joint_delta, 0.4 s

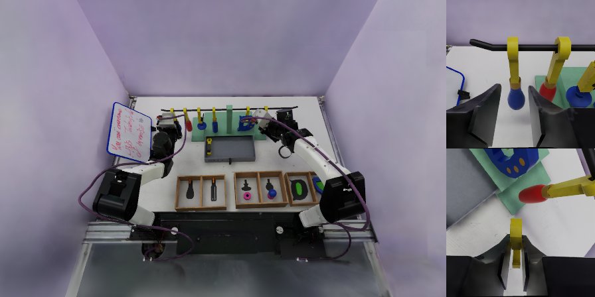R joints 15 84 64 -21 -7 -42, 398 -197 166, 68 32 -66, 69 -57 44, 12. L joints -14 87 34 53 -15 0, 436 238 190, 100 0 0, 0 -100 0, 36. Camera -165 7 950, 52 1 -86, 0 -100 -1

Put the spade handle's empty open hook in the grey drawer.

R606645653288568436488 L500500500500500500499
